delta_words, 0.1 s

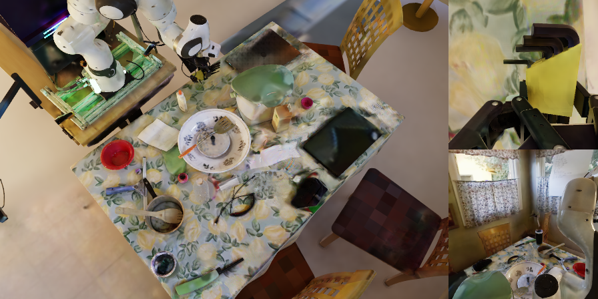R -108 1286 1054, 0 100 0, -53 0 85, 51. Camera 1369, 0 90 44, 100 0 0

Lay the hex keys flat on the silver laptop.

R up 4 tipnear 1 close 40
